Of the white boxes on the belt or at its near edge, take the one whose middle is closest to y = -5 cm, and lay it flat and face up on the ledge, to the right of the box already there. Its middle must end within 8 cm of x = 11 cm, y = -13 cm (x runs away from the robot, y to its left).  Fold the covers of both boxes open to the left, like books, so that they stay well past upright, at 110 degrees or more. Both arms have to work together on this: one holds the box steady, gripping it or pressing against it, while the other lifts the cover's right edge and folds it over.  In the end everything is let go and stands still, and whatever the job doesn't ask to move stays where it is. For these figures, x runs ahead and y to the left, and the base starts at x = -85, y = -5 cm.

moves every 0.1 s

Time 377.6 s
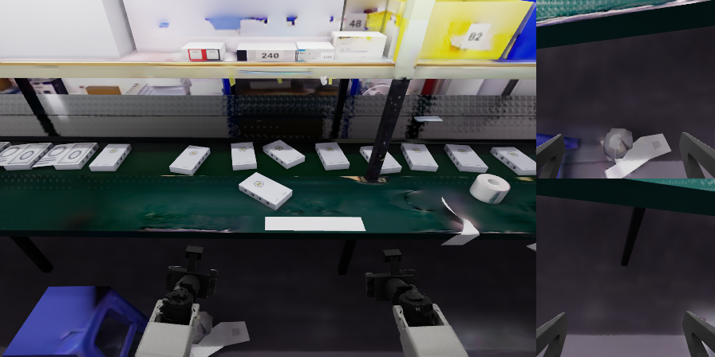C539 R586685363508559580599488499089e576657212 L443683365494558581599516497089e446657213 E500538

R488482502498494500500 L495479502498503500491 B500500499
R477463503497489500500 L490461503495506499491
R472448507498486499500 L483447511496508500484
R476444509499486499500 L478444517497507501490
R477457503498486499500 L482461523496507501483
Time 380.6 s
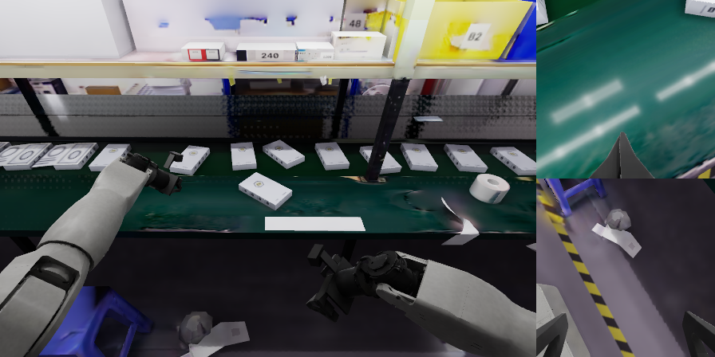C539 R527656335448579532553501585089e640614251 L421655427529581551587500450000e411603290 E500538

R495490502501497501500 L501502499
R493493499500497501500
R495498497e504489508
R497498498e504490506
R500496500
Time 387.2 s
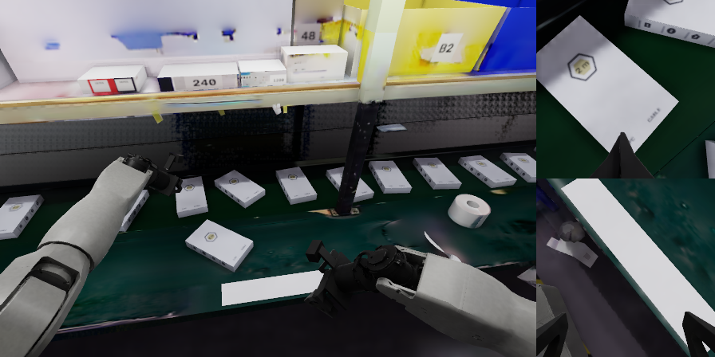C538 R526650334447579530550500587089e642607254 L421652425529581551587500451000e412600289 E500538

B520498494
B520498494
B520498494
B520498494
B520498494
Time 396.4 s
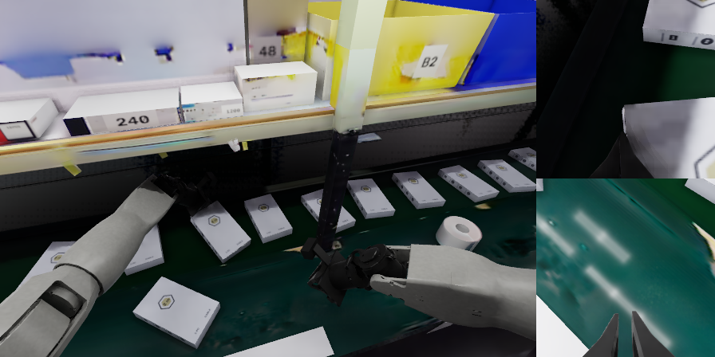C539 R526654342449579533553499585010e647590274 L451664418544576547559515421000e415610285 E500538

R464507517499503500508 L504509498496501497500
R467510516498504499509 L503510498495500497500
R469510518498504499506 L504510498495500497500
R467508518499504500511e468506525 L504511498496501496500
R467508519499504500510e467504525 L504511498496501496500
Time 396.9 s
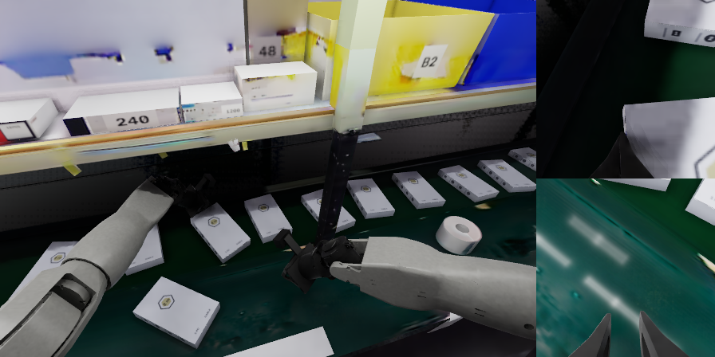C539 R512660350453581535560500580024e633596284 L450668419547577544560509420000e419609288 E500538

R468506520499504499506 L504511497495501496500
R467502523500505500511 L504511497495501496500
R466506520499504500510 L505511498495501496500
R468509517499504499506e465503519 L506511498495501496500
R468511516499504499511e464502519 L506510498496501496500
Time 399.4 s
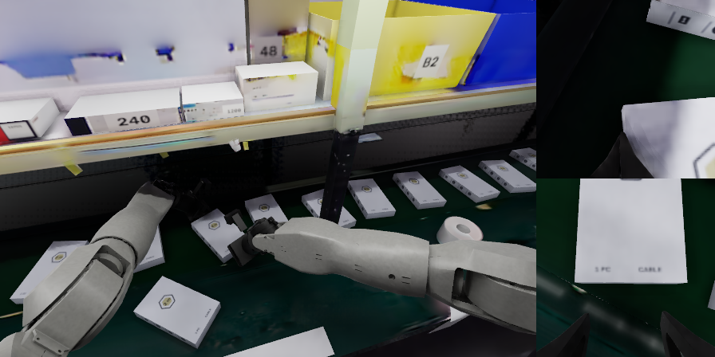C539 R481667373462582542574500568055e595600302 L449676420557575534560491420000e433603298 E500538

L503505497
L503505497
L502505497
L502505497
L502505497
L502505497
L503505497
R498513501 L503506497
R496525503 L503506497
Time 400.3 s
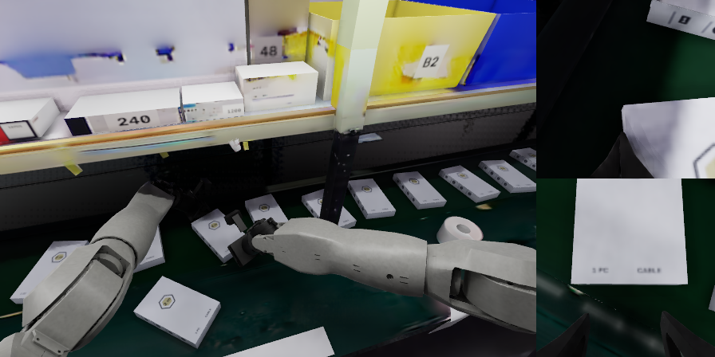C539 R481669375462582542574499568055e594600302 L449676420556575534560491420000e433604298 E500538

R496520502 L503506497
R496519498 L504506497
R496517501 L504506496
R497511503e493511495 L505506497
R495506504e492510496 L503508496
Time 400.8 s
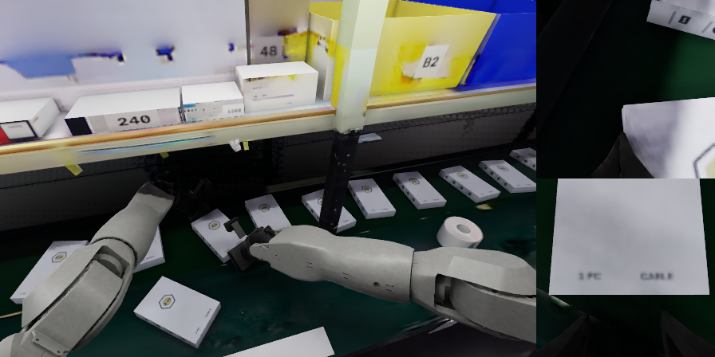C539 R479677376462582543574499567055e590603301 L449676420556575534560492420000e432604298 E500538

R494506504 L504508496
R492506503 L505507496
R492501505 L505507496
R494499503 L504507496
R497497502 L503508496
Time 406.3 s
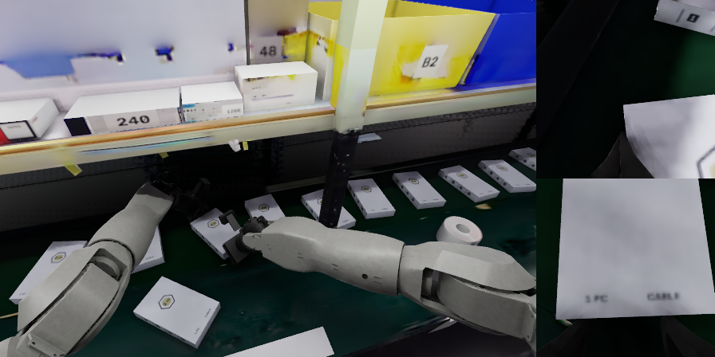C539 R476674379464584541574499568055e586603302 L448676420554576537561494421000e430605296 E500538

R501496490 L516506482497504499500
R505497480500502502500 L522506472498505498500
R510500473500504501500 L527506466498506498500
R513502467499504501500 L532506461498508497500
R514503464499504501500 L534505459497508497500
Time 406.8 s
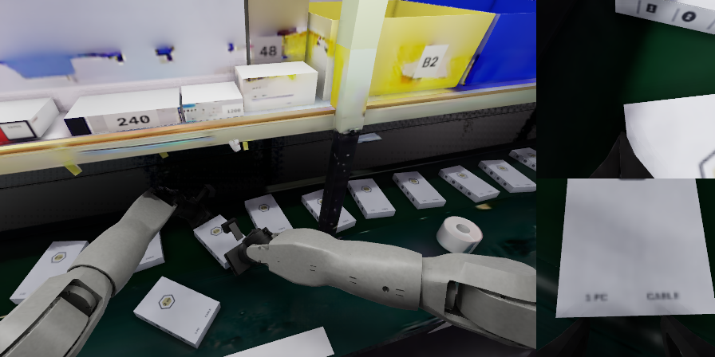C539 R480672368465583543576499564055e594606299 L454676410555576534558495419000e420613285 E500538

R511503475500503501500 L528505468497506498500
R511503475500503501500 L528504468497506498500
R513501471500504500500e519506489 L531503464498507497500
R511501474500503501500e517504491 L529503467498507497500
R511503474500503501500 L528503466498506497500
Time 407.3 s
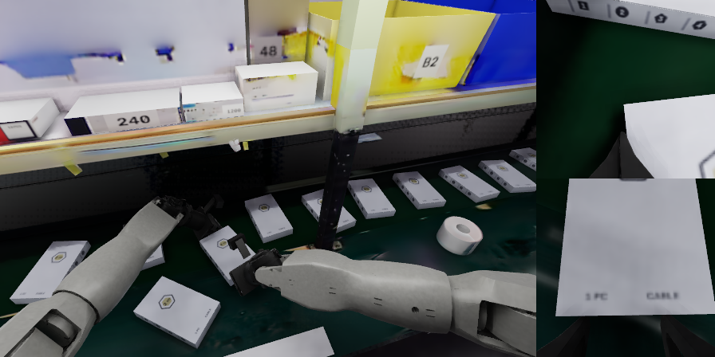C539 R485671355467583545580499560055e603609294 L462676399556577531553495415000e413618276 E500538

R514502471500504500500 L530502463497506497500
R513503474 L530502466498506497500
R512506473499502500500 L528501466498506497500
R515506471500504500500 L531501463498507497500
R512506476500503500500 L528501467497507497500
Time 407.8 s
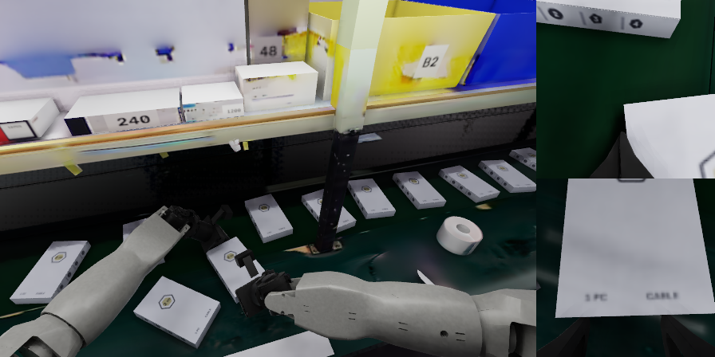C539 R491672341470583547583499555055e610612288 L470676387558577528548495412000e408621268 E500538

R511508477499502500500 L526501469497506497500
R511506480500503500500 L526500470497505497500
R511505480 L525500470498505497500
R509506483500502499500 L523500473498505497500
R508504487 L520501476498505498500
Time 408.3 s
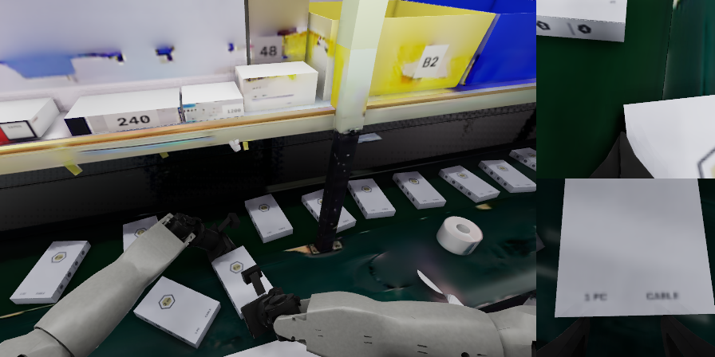C539 R495673332472583548586500552055e615615283 L476676378559576525544495410000e406623264 E500538

R505503489 L519500478497504498500e502507491
R505503491500501500500 L518501480497504497500e502507492
R505504493 L518501482498504497500
R505504493 L518501483498504497500
R505504493 L517501482498504498500
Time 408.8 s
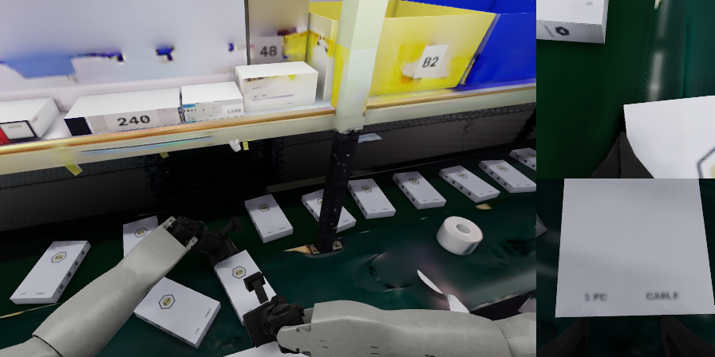C539 R497674328472583548586500550055e617616281 L479676375560577524543495410000e405624262 E500538

R505503494501501499500 L516501482497504498500
R505503494 L516501482497504498500
R503502496 L514501485498503497500
R502502499 L512501487498503497500
R501501502e501503497 L510501489498502498500
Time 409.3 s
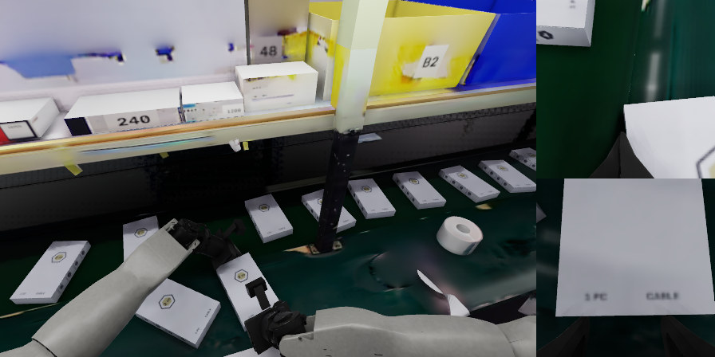C539 R498675326473583549587500549055e618616281 L481676373560576523541495409000e405624261 E500538

R501500503e500504496 L509501490498502498500
R501500502 L510501490498502498500
R501500502 L510501490498502498500
R501500502 L510501490498503498500
R501500503e500502497 L510501490498503498500
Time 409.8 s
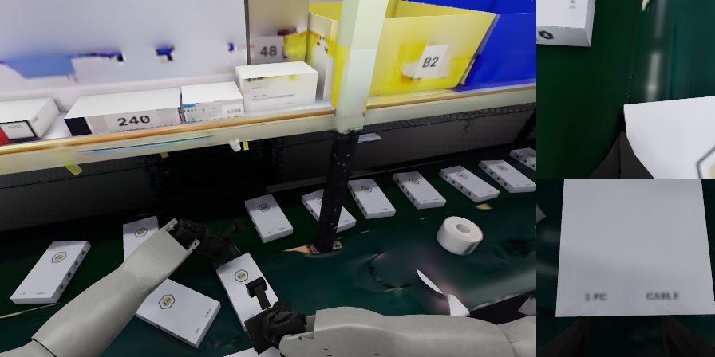C539 R498675326473583548587500549055e618616281 L481676373560576523541495409000e405624260 E500538

R501500502e500504496 L510501490498502498500
R501500502 L510501490498502498500
R501500502 L510501490498503498500
R501500502 L510501490498503498500
R501500503 L510501490498502498500
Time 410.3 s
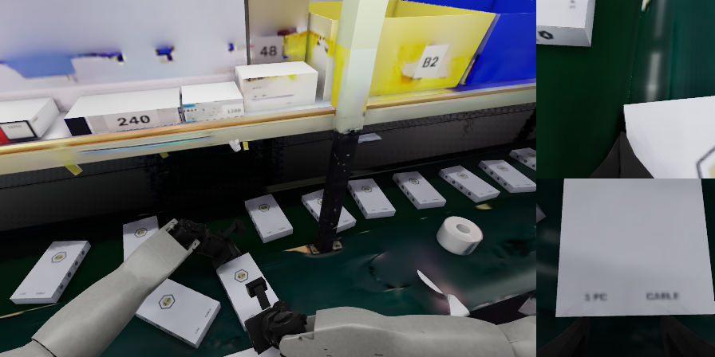C539 R498675326473583549587500549055e618616280 L481676373560576523541495409000e405624260 E500538

R500500502e500504496 L510501490497502498500
R501500502e500504496 L510501490498503498500
R501500502 L510501490498503498500
R501500502 L510501490498502498500
R501500502 L510501490498502498500
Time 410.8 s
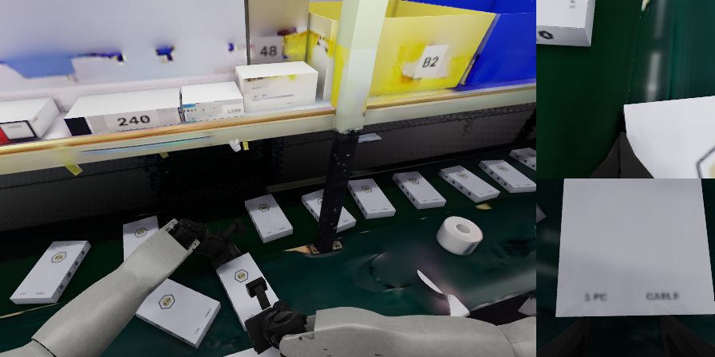C539 R498675326473583549587500549055e618616280 L481676373560577523541495409000e405624260 E500538

R500500502 L510501490498503498500
R501500502e500503496 L510501490498503498500
R501500502e500504495 L510501490498502498500
R501500502 L510501490497502498500
R501500502 L510501490498503498500
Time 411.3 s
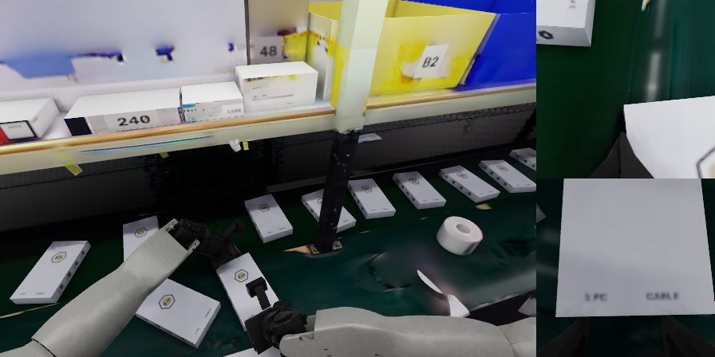C539 R498675326473583548587500549055e618616280 L481676373560577523542495409000e405624260 E500538

R501500502 L510501490498503498500
R501500503e500503497 L510501490498502498500
R500500502 L509501490498502498500
R501501502 L510501490498503498500
R501500503 L510501490498503498500
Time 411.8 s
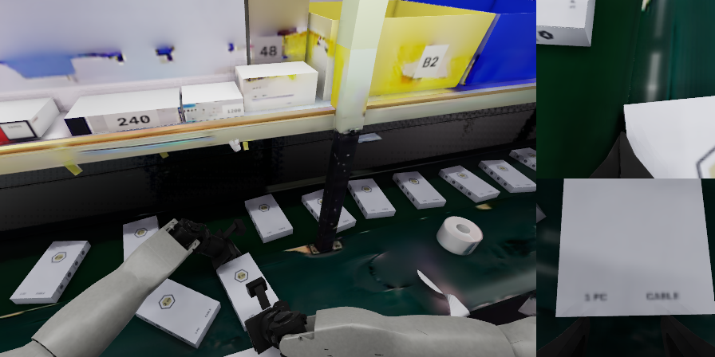C539 R498675326473583548587500549055e618616280 L481676373560577523542495409000e405624260 E500538

R500500502 L510501490498502498500
R501500502 L510501490497502498500
R501500502e500503497 L510501490498503498500
R500500502e500504496 L510501490498503498500
R500500502 L510501490498503498500
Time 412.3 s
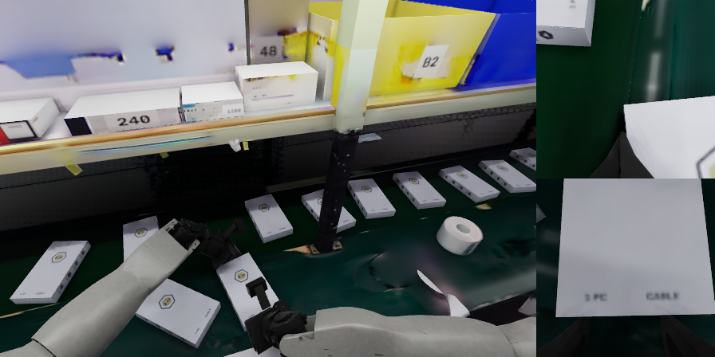C539 R498675326473583548587500549055e618616280 L481676373560577523542495409000e405624260 E500538

R501500502 L509501490497502498500
R501500503e500502497 L510501490497502498500
R500500502e500504496 L510501490498503498500
L510501490498503498500
R500500502 L510501490498503498500
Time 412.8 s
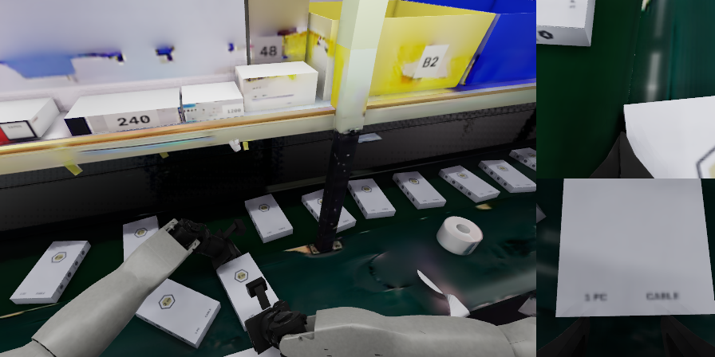C539 R498675326473583549587500549055e618616280 L481676373560577523542495409000e405624260 E500538

R501500503e500502497 L510501490498502498500
R501500503e500504496 L509501490498502498500
R500500502 L510501490498503498500
R501500502 L510501490498503498500
R501500502 L510501490497502498500
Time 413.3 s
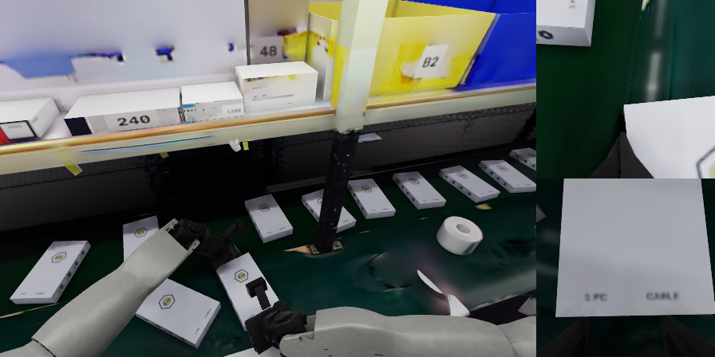C539 R498675326473583548587500549055e618616280 L481676373560577523542495409000e405624260 E500538

R500500502e500503497 L509501490497502498500
R500500502e500504496 L510501490498503498500
R501500502 L510501490498503498500
R501500502 L510501490498503498500
R501500503 L509501490498502498500
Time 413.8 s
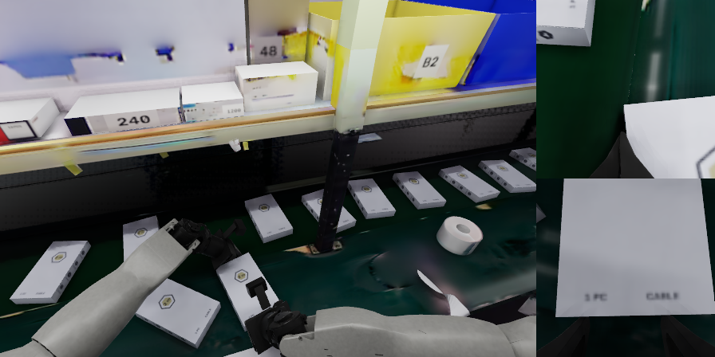C539 R498675326473583549587500549055e618616281 L481676373560577523542495409000e405624260 E500538

R500500502e500504496 L509501490498502498500
R500500502e500504496 L510501490498503498500
R500500502 L510501490498503498500
R501500502 L509502490497502498500
R501500503e500503497 L509501490497502498500
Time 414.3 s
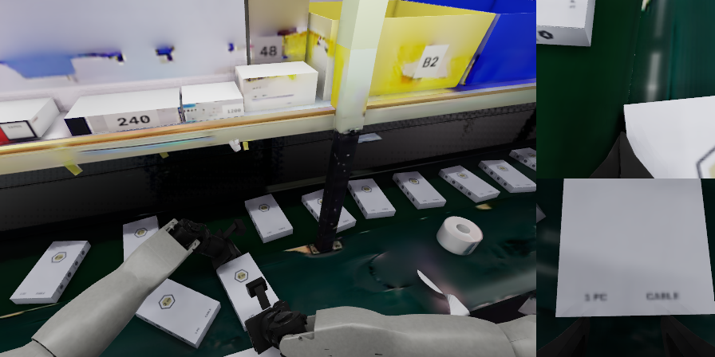C539 R498675326473583548587500549055e618616281 L481676373560577523542495409000e405624260 E500538

R500500503e500505495 L510501490498503498500
R500501502 L510501490498503498500
R501500502 L510501490498503498500
R501500502 L510501490498502498500
R501500502e500503497 L510501490497502498500
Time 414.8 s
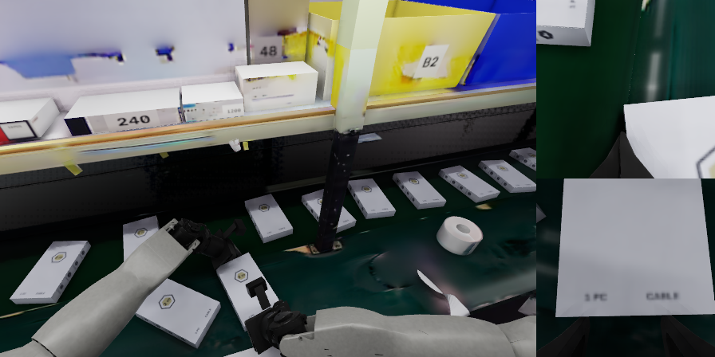C539 R498675326473583548587500549055e618616281 L481676373560577523542495409000e405624260 E500538

R500500503e500504496 L509501490498503498500
R500500502 L510501490498503498500
R501500502 L510501490498502498500
R501500503e500502498 L509501490497502498500
R500500502 L510501490498503498500
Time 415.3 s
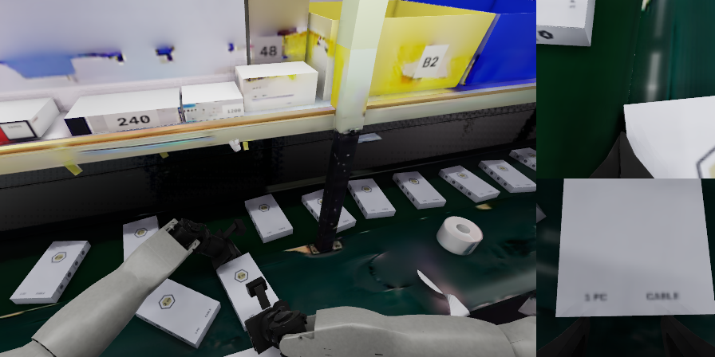C539 R498675326473583548587500549055e618616280 L481676373560577523542495409000e405624260 E500538

R500501502e500498501 L510501490498503498500
R500500502 L510501490498503498500
R501500503 L510501490498502498500
R500500502 L509501490498502498500
R500500502 L510501490498503498500
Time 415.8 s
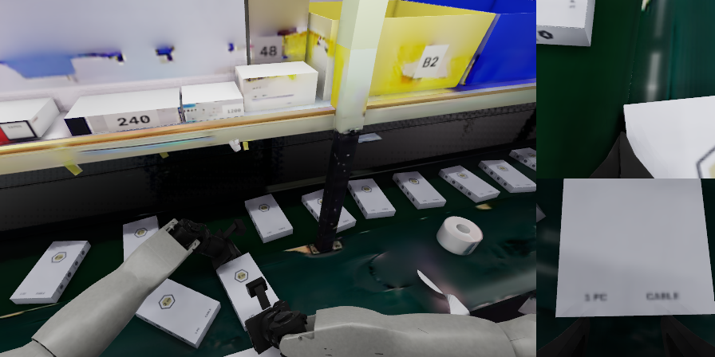C539 R498675326473583548587500549055e618615281 L481676373560577523542495409000e405624261 E500538

R500500502 L510501490498503498500
R503502504 L512501491498502498500
R505503505 L514501493497502498500
R508500499 L510498500498503498500
R511496494 L505495507498503498500
R513487493500498499500 L502484510
R515482494499497499500e517489497 L498473514
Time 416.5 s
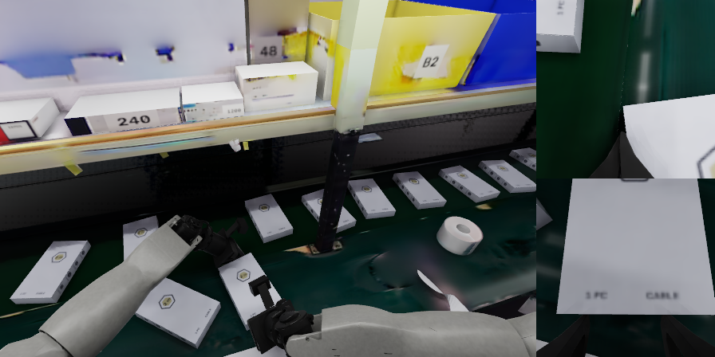C539 R500670325471582550586501550055e621612282 L483675372562576516537489408000e406624263 E500538

R518478500498496498496e519488496 L495464513504496499500
R520479501498496498500 L493459510505493499500
R524485508497495498490 L492470501507489500514
R527490515497494498493 L490486494507484500507
R530498520497494498489 L493500484506483500507
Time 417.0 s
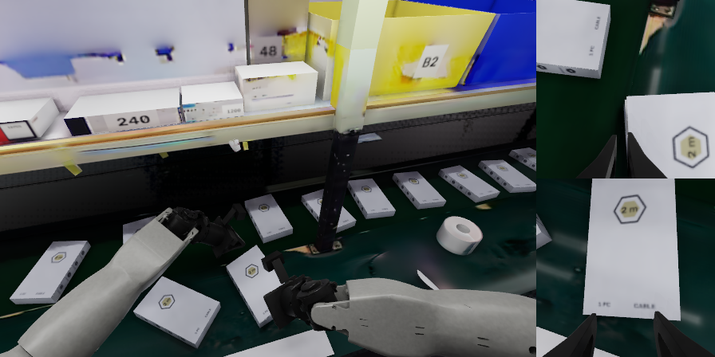C539 R507656333465581547582502557042e630603282 L483661372561573531551494414008e403625257 E500538

R532506521497494497493 L493506482506482500500
R526511513497496496500 L493503489505487501500
R518512513496496497494 L494499490506485500500
R512512516495495498494 L492495491508481500500
R505513521496494498490 L493493488509479499506
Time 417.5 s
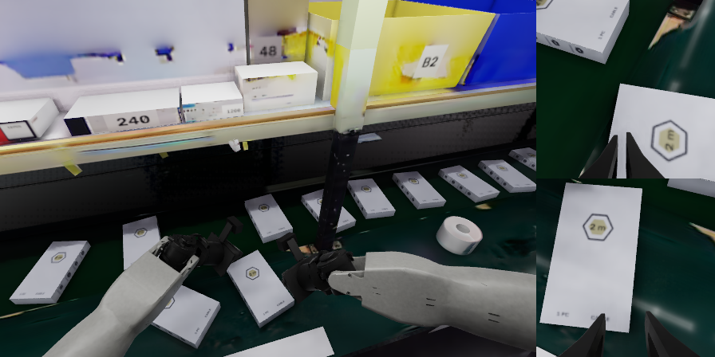C539 R515656345462582543578503563029e634597283 L482662365552569550570499428008e406635240 E500538

R500512527497495497494 L495501480507478499506e516524452
R492513523496494498491e483491519 L496504477507477498507e520524449
R489513521496494498495e481491520 L495501478508477499500e525523449
R488513521496494498492 L492498481508477499506e530522451
R488512522497495498495 L493498481508478499500e534520453
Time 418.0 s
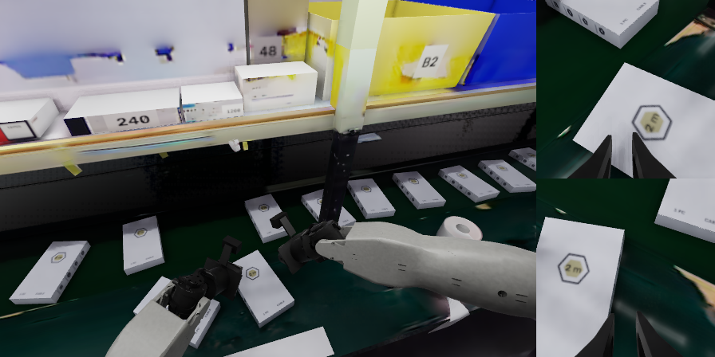C539 R510656362459582540573504569015e627592291 L481664355534561571589503455017e417646219 E500538

R484515517496496497493 L495498481507479498506
R481517512496497497500 L494499482507479499500
R477517508496496498500 L492497483507479499505
R476517507496496498500 L491496483507479499500e533508466
R480517507496497497500 L490497485506480500506e528505471
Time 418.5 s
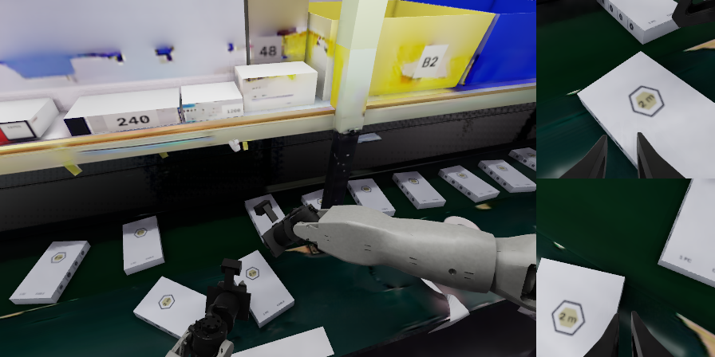C539 R499657373457582537570504572009e615592299 L482664345511553584599502487024e436652199 E500538

R483516505496498497500 L489498488505483501505
R487516502496498498500 L489497491505486500500
R494516496496498498500 L490495497504490501500
R498517495496499497491 L488496498503491502500
R497516496496499497491 L487495498503491502500
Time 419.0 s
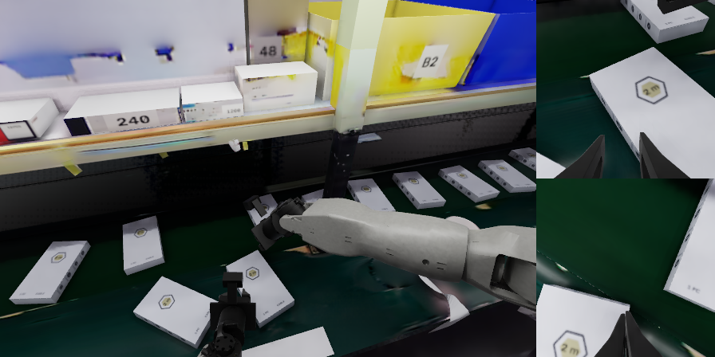C539 R493658378456582536568504573000e607592302 L482665340498548588600500502027e444653191 E500538

R498516497497499498500 L487495498503491501500
R496515494497498498500 L488497497502492502500
R498516494496498498500e493499503 L487496498503492502500
R498516495496499497500 L488495498503492502500
R498513497497499498500 L488496498502492502500
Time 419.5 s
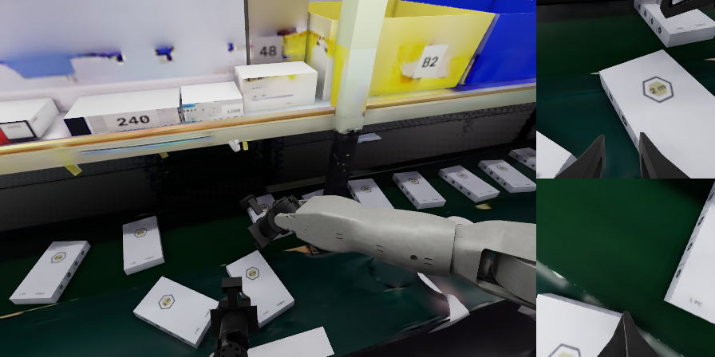C539 R490659380456583535567504574000e603591304 L481665338492546588599499510027e449653188 E500538

R498512494497499498500 L489496499502493502500
R501514492496499498500 L488496501502495502500
R504514491496500498500 L487496502501496503500
R505514491497500498500 L486496503501496503500
R505515490497500498500 L486495503501496503500
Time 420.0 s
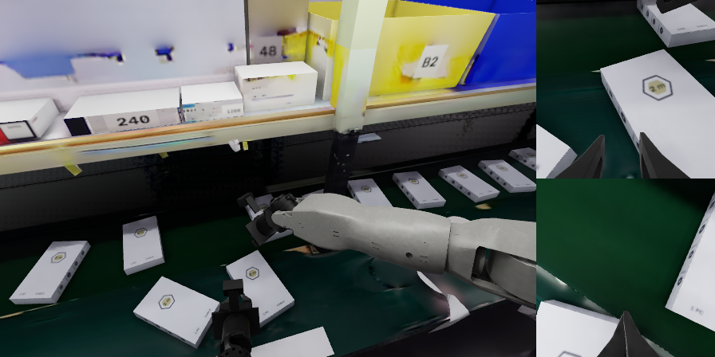C539 R489658381456583535567504574000e602590305 L481665337489545589599499513027e451653187 E500538

R505515490496500498500 L486496503501496503500
R504512493497500498500 L492497502
R503509494 L494498502
R502503497 L497498501
R501500500 L498498501
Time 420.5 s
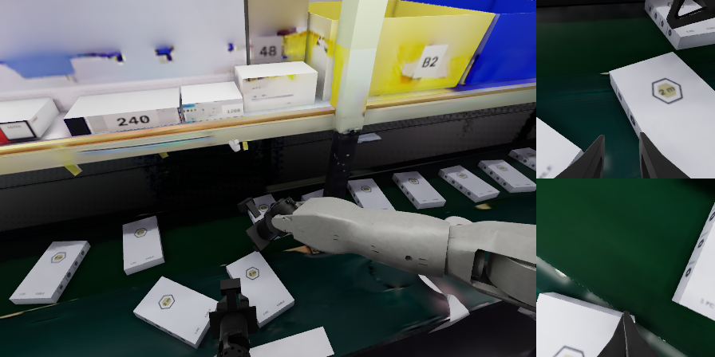C539 R489662379457584533567505574000e602591304 L479664338486545588599500515027e451653187 E500538

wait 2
B498497506
B495495511
B493492516
B492490518
B491489519
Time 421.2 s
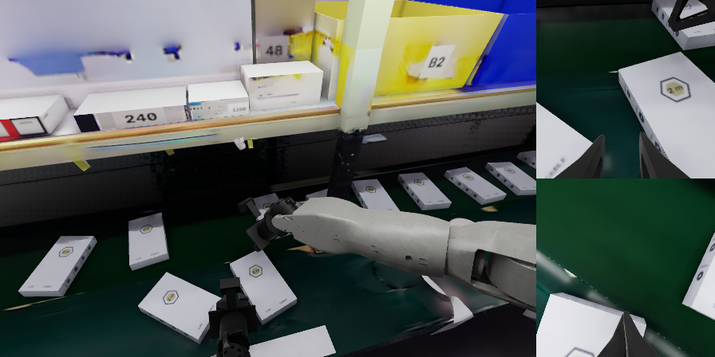C539 R489662378457584532566505575000e602591305 L479664337486544588599501516027e451653187 E500538

B491489519
B491489519
B491489519
B491489518
B491489518
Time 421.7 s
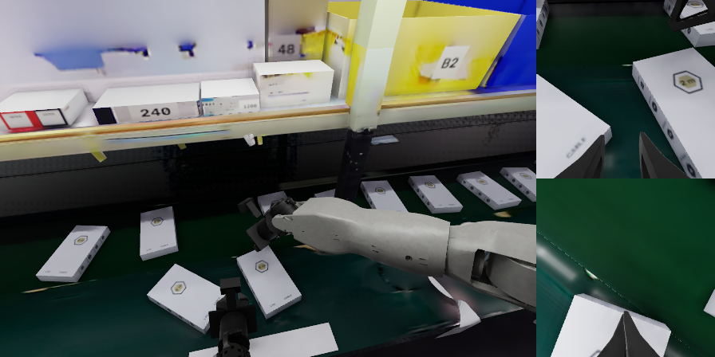C539 R490668380457584533567505574000e602597306 L479670340486544589599501515027e451660189 E500538

B491489518
B490489519
B490489519
B490489519
B491489519
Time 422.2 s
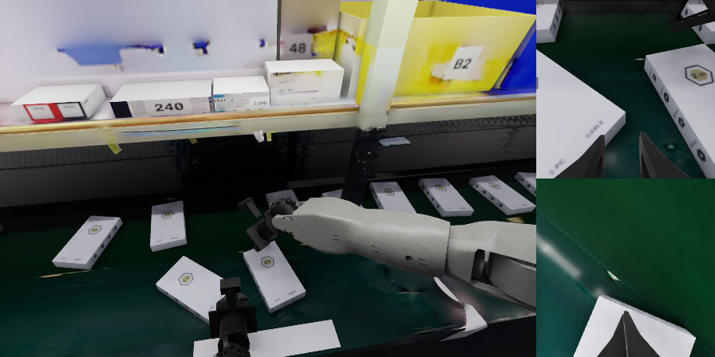C538 R489662379457584533567505574000e601591304 L478664338487544589599501514027e449653188 E500538

B491489518
B491489518
B491489518
B490489518
B491489519
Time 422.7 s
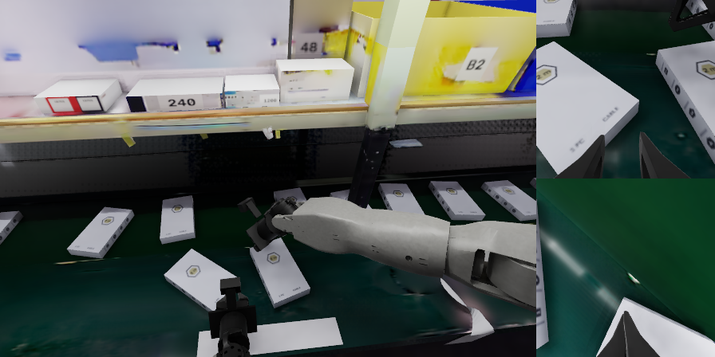C538 R483665376457584533567505574000e595594302 L473667336486544589599501515027e444656185 E500538

B490489519
B491489519
B490489518
B491489518
B490489518
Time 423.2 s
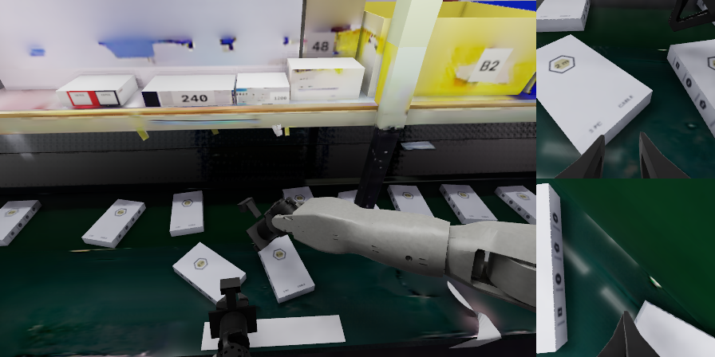C538 R490660375457584533567505574000e602589300 L479662334487544589599501515027e450651184 E500538

B490490519
B490490519
B490490519
B491489518
B491489518
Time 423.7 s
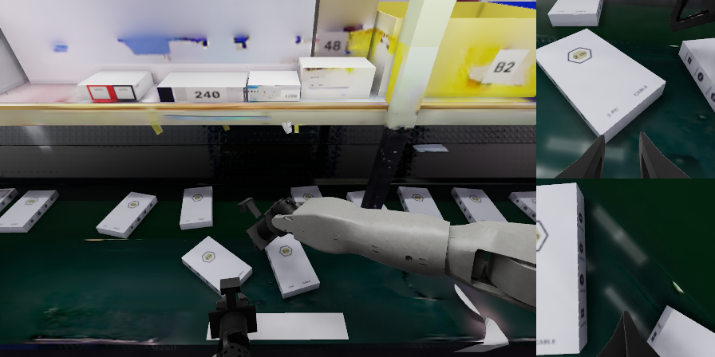C538 R490662377457584533567505574000e601592302 L479664336487544589599501514027e449654186 E500538

B491489518
B490489518
B493492513
B495494508
hold
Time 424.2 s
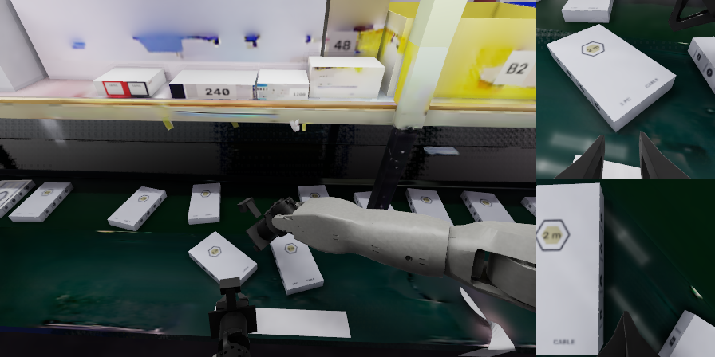C538 R490664379457584533567505574000e601594304 L479666339487544589599501514027e449656189 E500538

hold
hold
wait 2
R497512498501499500500 L497511508501500500500
R495522496 L495521514502499500500
R496521496 L495520512
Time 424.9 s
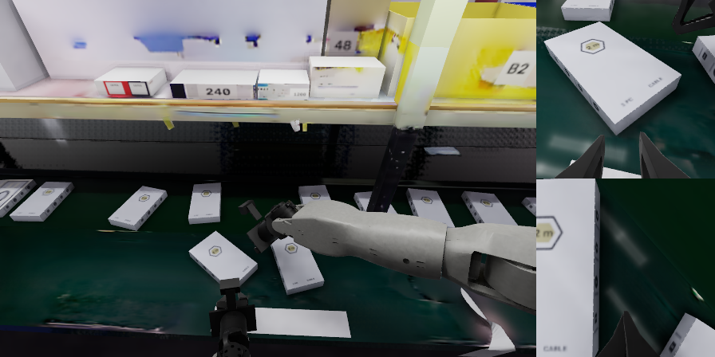C538 R490669380458584534567504574000e600595304 L478671342486543589599500515027e449656190 E500538

R494520493500498501500 L496516509
R494516497e494515494 L498513508
R496514500e494515494 L498514509
R497511499 L498512505
R497512495 L499507505
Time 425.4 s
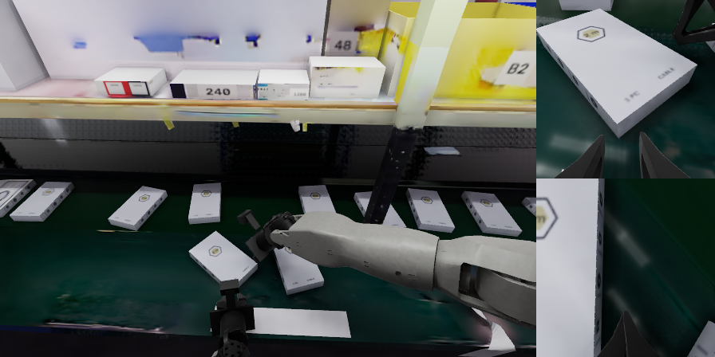C538 R489676378457584533566504575000e598600302 L477677345486543589599501515027e449657193 E500538

R497509497 L500505505
R496507498 L500504506
R496506498 L500504505
R495505496e497509496 L500502506
R495503495e497509496 L500501507
